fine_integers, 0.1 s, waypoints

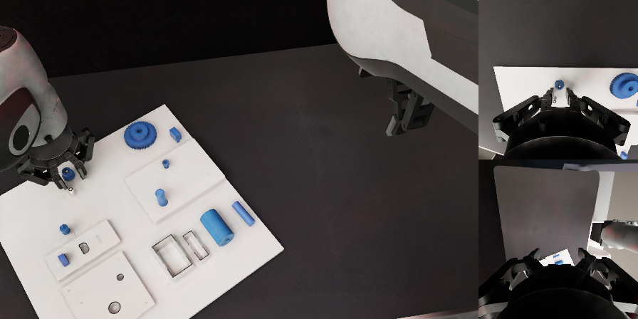R 339 -252 316, 2 -1 -100, -100 -3 -2, 85. L 489 207 32, -2 -1 -100, 42 -91 0, 28. Camera 1 -6 797, 51 -10 -85, -20 -98 0
33933,-25212,31557,-22477,21829,-382,8495,48858,20703,3185,30630,6733,-392,2821

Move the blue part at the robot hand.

33933,-25213,31557,-22477,21829,-383,8500,50416,18342,8185,30687,6808,99,5146
